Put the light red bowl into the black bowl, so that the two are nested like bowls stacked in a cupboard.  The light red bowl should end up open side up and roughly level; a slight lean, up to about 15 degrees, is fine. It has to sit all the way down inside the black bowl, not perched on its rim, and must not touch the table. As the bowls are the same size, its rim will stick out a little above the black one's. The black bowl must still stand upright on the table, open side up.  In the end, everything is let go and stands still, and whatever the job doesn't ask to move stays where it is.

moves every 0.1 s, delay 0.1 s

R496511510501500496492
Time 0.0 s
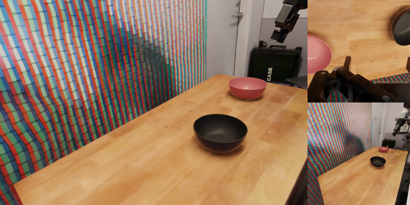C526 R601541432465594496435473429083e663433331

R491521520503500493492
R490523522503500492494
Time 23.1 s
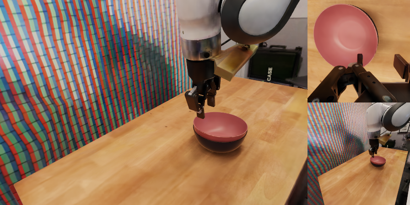C526 R530572378513598516433521428049e616444332

R501501499
hold
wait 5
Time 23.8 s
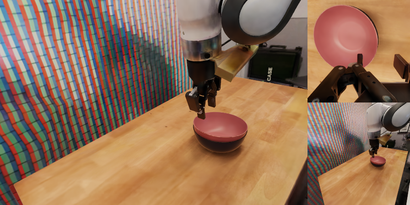C526 R530573377513598516434521428049e616444332

hold
hold
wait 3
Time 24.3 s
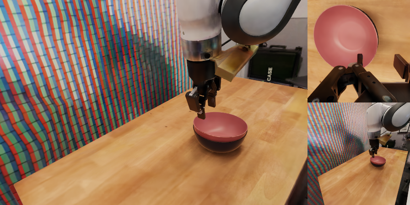C526 R530573377513598516434521428049e616444332

hold
hold
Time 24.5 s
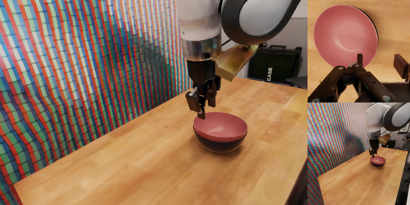C526 R530573377513598516434521428049e616444332

done
